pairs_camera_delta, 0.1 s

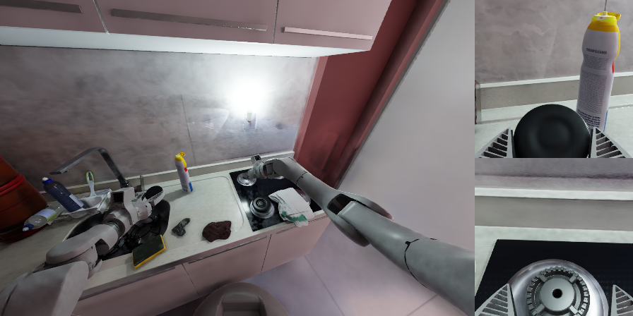R 81 111 925, -25 20 95, 94 -18 28, 95. L -392 170 620, -12 -15 98, 99 -7 11, 75. Base. Camera 660, 0 -84 -54

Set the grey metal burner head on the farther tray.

R: position x=+25 y=-16 z=-24 rotation rx=+0.1 ry=-6.6 rz=-3.2 grip=+2 | L: position x=+0 y=+0 z=+0 rotation rx=-0.1 ry=-0.1 rz=+0.0 grip=-10 | base forward=+0 left=+0 turn_left=+0.0
